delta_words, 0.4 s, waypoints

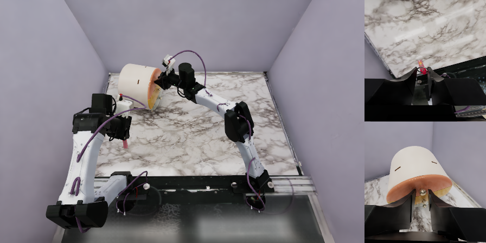R -126 626 612, -87 8 48, 48 1 88, 33. L -256 648 305, 13 89 43, 96 0 -29, 30. Camera 852, 0 87 49, 100 0 0

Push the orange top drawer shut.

R right 30 down 20 near 10 tipaway 0 open 1 L up 1 tipaway 0 close 15
